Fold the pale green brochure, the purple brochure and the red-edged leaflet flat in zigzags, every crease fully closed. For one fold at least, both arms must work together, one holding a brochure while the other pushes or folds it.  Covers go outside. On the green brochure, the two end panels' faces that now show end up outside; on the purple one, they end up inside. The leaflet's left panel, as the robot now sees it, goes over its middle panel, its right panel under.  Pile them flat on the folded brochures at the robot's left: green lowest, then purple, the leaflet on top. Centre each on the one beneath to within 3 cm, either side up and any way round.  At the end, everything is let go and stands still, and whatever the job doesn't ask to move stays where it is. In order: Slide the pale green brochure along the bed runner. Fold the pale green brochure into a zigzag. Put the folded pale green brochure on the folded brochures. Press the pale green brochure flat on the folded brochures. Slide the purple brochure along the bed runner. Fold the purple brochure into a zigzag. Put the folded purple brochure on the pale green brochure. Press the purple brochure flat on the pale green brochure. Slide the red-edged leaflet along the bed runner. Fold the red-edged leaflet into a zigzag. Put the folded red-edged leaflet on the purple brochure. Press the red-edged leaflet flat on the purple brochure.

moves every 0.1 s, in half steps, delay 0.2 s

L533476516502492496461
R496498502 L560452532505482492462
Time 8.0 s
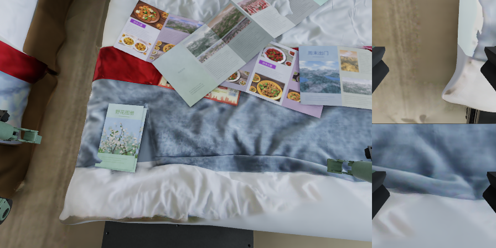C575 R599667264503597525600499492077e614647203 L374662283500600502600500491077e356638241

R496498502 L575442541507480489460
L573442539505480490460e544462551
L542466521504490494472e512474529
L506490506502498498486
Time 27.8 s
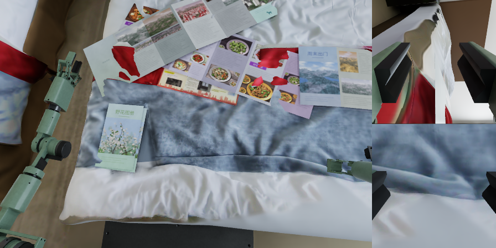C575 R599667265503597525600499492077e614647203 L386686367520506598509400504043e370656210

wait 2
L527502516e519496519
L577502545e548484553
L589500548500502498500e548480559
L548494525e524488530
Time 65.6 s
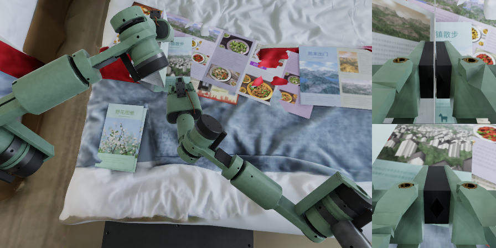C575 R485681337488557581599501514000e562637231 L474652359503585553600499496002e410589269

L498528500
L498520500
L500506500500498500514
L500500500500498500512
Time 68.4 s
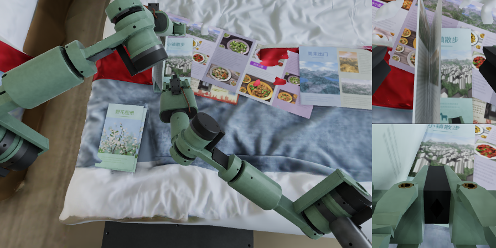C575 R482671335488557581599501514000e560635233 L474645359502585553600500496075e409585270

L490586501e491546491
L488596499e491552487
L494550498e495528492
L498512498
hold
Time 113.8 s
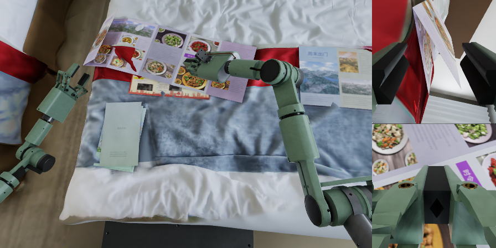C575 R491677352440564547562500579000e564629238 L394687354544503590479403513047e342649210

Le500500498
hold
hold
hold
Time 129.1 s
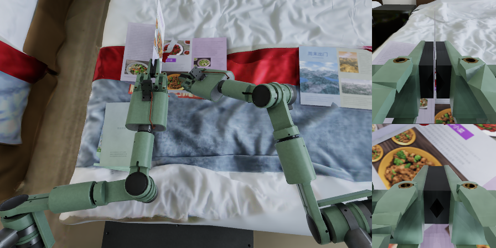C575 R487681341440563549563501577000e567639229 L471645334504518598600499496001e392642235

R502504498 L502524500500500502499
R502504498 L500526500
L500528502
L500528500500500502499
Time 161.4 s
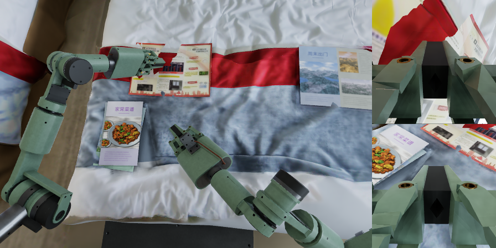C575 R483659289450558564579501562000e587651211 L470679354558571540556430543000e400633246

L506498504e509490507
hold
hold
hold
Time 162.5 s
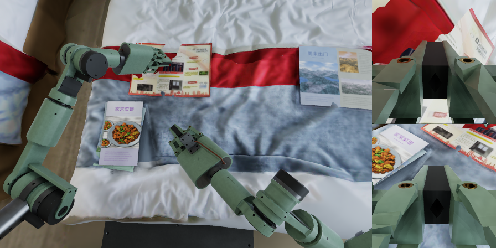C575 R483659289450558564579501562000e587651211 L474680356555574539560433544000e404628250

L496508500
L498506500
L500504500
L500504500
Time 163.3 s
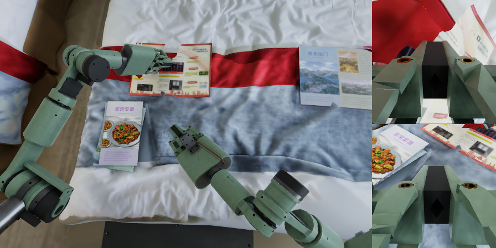C575 R483659289450558564579501562000e587651211 L475681356555574539560433543000e400628251

L500506500
L500504500
L500504500
L500506500e482500505
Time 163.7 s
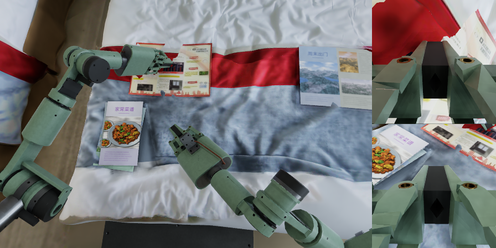C575 R483659289450558564579501562000e587651211 L475682356555574539560433543000e399628251

L500506500e478498507
L500500500
L500500500
hold
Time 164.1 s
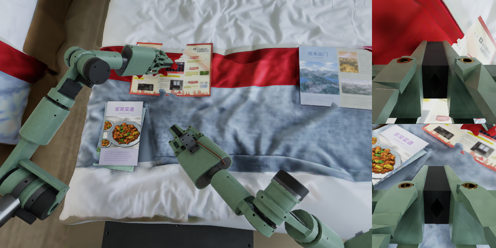C575 R483659289450558564579501562000e587651211 L476682356555573539560432543000e397628252

hold
L488502501500496500500
L474502504500492500500
L470502504500490500500
L470504506500490500500
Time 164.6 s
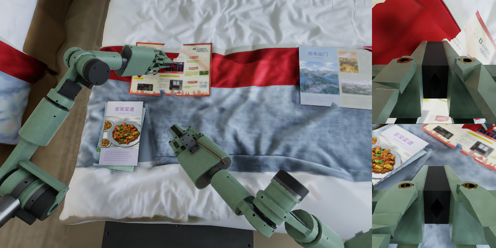C575 R483659289450558564579501562000e587651211 L474682356555573540558432544000e396629252

L470504504500492500500e474508496
L470504504500492502500e472508498
L468506504500490502500
L474504504500492500500
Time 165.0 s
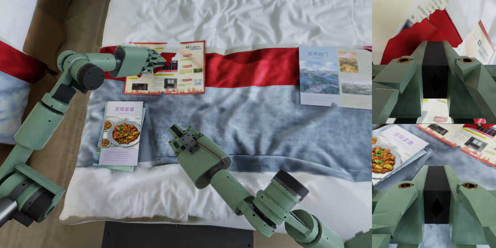C575 R483659289450558564579501562000e587651211 L469682358552573544555432548000e392631250

L474504504500492500500
L470504504500492500500
L470504504500492502500
L470504504498490502500e478504499
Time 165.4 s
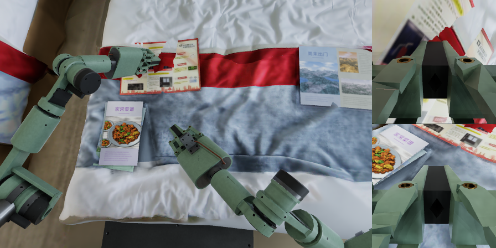C575 R483659289450558564579501562000e587651211 L463682359549573548552431551000e389633249

L468504504498490500500e474504500
L468504504500490500500
L470506504500490500500
L474506504500492502500
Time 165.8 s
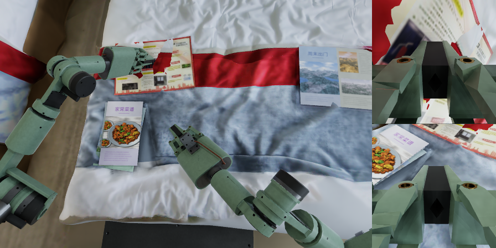C575 R483659289450558564579501562000e587651211 L457682360546573551548432555000e385634248

L472504504500492502500
L470504502498492500500
L468506502498492500500
L468506504500490500500
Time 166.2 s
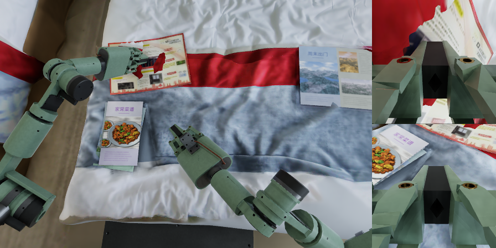C575 R483659289450558564579501562000e587651211 L452682361543573554545431557000e384636247

L468506504500490500500
L470506502498490502500e480502499
L470506502498490502500e480500499
L472506502500494502500
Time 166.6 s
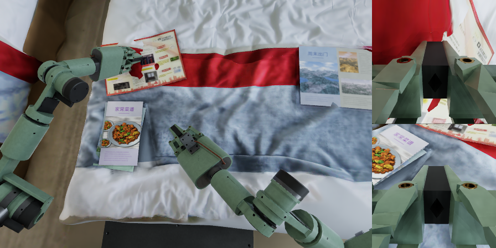C575 R483659289450558564579501562000e587651211 L446682362539573557540431561000e381637245

L474504502500494502500
L476506502498494500500
L478506501498494500500
L480504501500494502500
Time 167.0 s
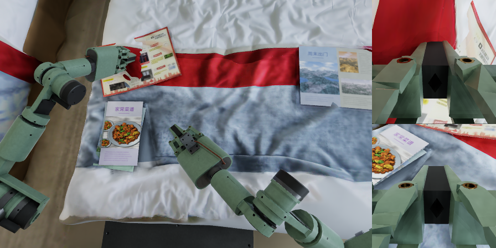C575 R483659289450558564579501562000e587651211 L441682363536573558536432563000e379637245

L482504501500494502500
L484504501
L484504499500496500500
L486504499
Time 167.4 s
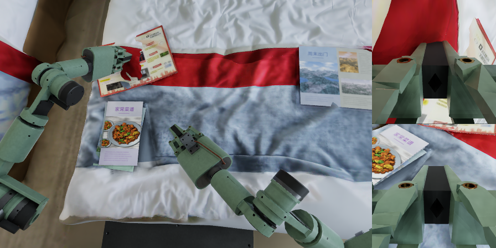C575 R483659289450558564579501562000e587651211 L438682364533573560534432565000e378638244

L488506501498498502500
L488504501498496502500
L490502501
L490504499
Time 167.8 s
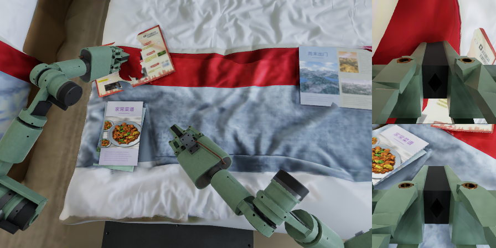C575 R483659289450558564579501562000e587651211 L435682364531573561532432566000e377638244

L492504499500498500500
L492504501
L492504501
L492504499500498500500
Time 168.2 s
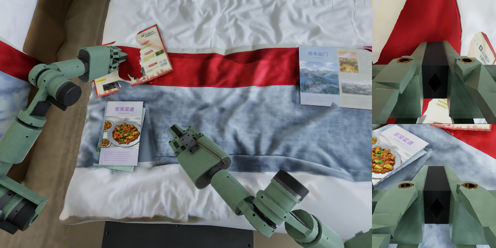C575 R483659289450558564579501562000e587651211 L434682364530573561531432566000e377639244

L494504498
L494504498
L494502500498498502500
L494502500
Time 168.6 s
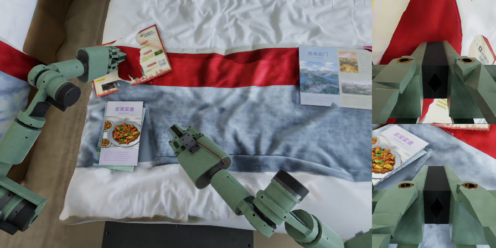C575 R483659289450558564579501562000e587651211 L432682364530573562530432566000e377639243

L494502500
L494504498500498500500
L494504498
L492504499
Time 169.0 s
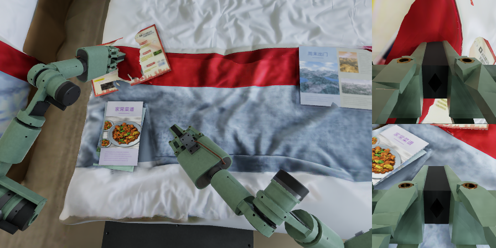C575 R483659289450558564579501562000e587651211 L431682365529573562530432567000e377639244

L494502500
L496504500
L498504498
hold
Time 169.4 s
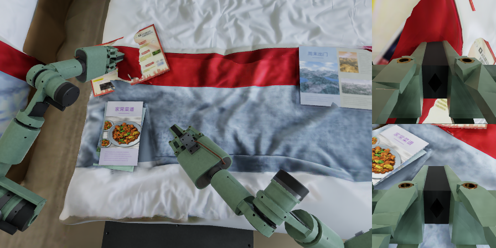C575 R483659289450558564579501562000e587651211 L431682365529573562529432567000e376639243

hold
L500500500
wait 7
L466476500516506495522
L434452502529510488522
L414450502531510486540
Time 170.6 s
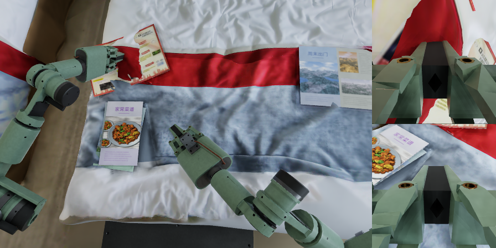C575 R483659289450558564579501562000e587651211 L429681365530572563530430565001e374640242

L416448502533510488527
L450472499520506493517
L484498499504500498505
hold
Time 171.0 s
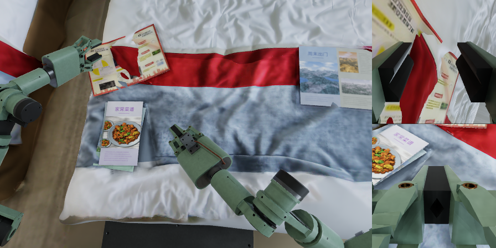C575 R483659289450558564579501562000e587651211 L413672365540554575527416546041e358645231

hold
hold
L496500504e498498502
L483500515502496500500e498498500
L466500528508490499500e496500498
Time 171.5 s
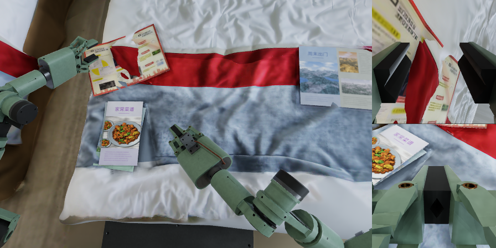C575 R483659289450558564579501562000e587651211 L412672365540553575527415546043e355646230

L451500539512486499500e496502496
L439498548516484499500e494500496
L429498551518482499500e492500497
L427496547520484501500e492500497
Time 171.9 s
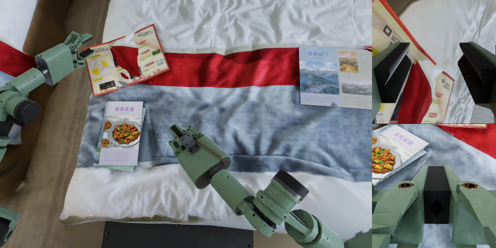C575 R483659289450558564579501562000e587651211 L405671372535547581522412541043e355646230

L431494543522486501500e492500495
L436494536524490500500e492500495
L446498526524496502500e490500495
L461502515522502503500e490500495
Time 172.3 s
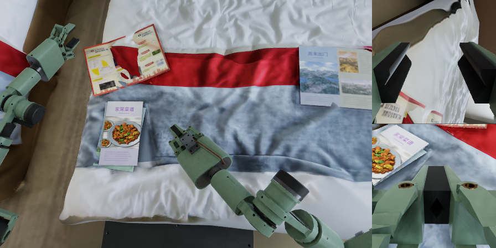C575 R483659289450558564579501562000e587651211 L390670382525533591517406529043e353646229

L476508502520508503500e490500495
L491516491518514501500e489500493
L505524480514518499500e490500495
L516532469508520499500e490500495
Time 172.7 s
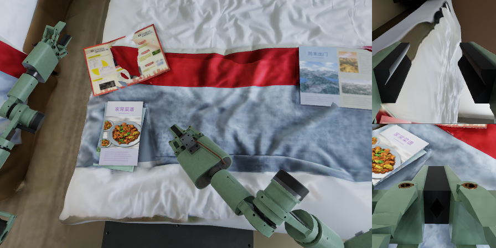C575 R483659289450558564579501562000e587651211 L383670385528518594518403513043e351646227

L525540460504522500500e492500495
L529544454502524498500e492500495
L531546450500524498500e492500497
L529542452496520498500e494500494
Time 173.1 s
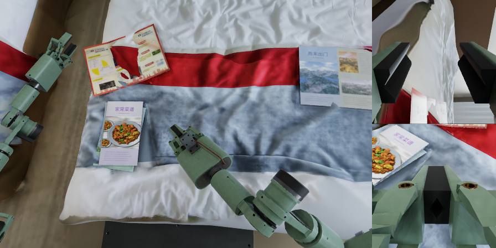C575 R483659289450558564579501562000e587651211 L387678377542512590518402505043e349646226

L525536456496518498500e496500496
L518526467498514498500e498500498
L509516479498508498500e498500498
L503506492e498500498
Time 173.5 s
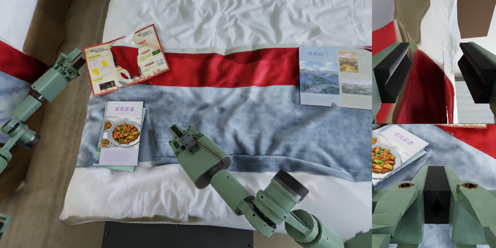C575 R483659289450558564579501562000e587651211 L392686368555513582517401504043e348646226

hold
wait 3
L524496504e510504497
L567486510e530512494
L575482507500498500500e534514492
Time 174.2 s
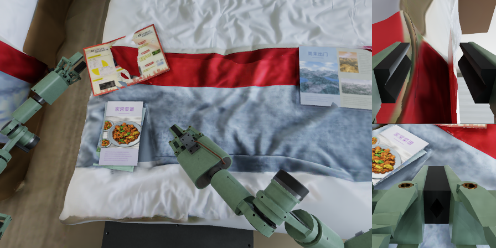C575 R483659289450558564579501562000e587651211 L393687366557513581516401505043e348646226

L538492503e516508495
L508498501
hold
hold
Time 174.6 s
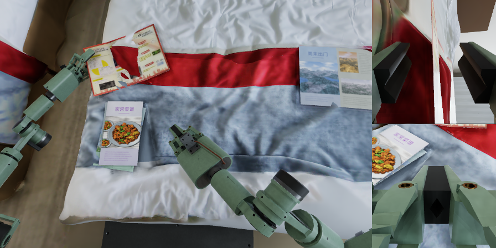C575 R483659289450558564579501562000e587651211 L405685367557513581516401504043e353648225

hold
hold
L502488500500500500481
L502476500500500500481
L502472500500500500473
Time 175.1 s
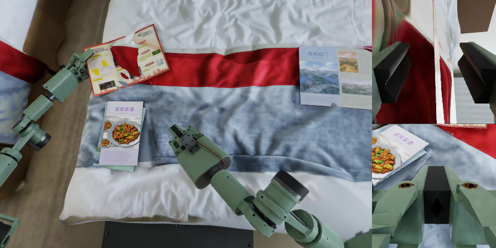C575 R483659289450558564579501562000e587651211 L404684367556513582516401505041e352647225

L504474502500500500489
L506476502500500500490
L506476502
L502476500500500500493
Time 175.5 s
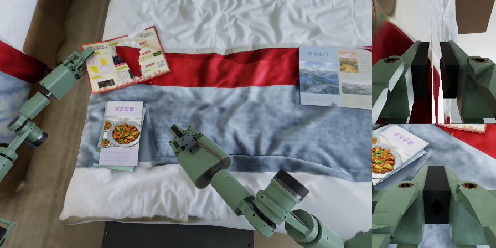C575 R483659289450558564579501562000e587651211 L405679368556513582515401505008e349647224

L500476500
L506446502500500506500
L514414505499500508500
L515408507497500510500
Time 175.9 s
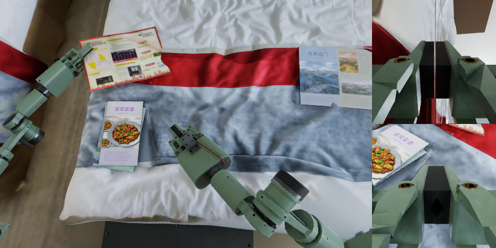C575 R483659289450558564579501562000e587651211 L406673368556514582516401505001e345645224

L518408507499500512500
L521408509499498514500
L527408508497496512500
L529404508497496514500
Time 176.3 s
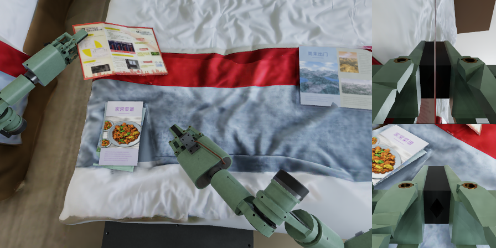C575 R483659289450558564579501562000e587651211 L410654369555520581523403508001e329632231

L535408508497496514500
L532404496497496514500e482390563
L525400484497494514500e491404549
L525412460493494513500
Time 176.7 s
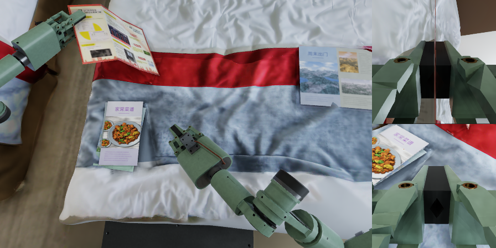C575 R483659289450558564579501562000e587651211 L417635369550528582533406511001e318606247

L520420447495494514500
L518420441495496514500e503452522
L518426435495496514500e509466519
L511456461496496506500
